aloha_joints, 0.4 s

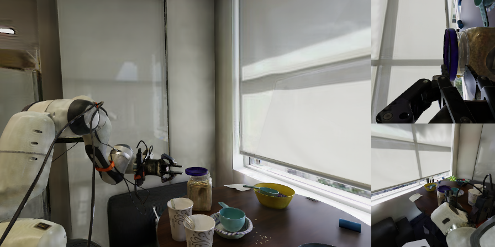R joints 59 21 -4 -111 -83 84 42, 544 292 160, 71 -70 0, 0 -1 -100, 28. Camera 168 -555 424, 43 90 -6, 90 -43 -1
[1.022, 0.368, -0.073, -1.935, -1.447, 1.474, 0.733, 0.32]

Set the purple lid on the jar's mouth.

[1.016, 0.370, -0.076, -1.937, -1.449, 1.481, 0.737, 0.32]
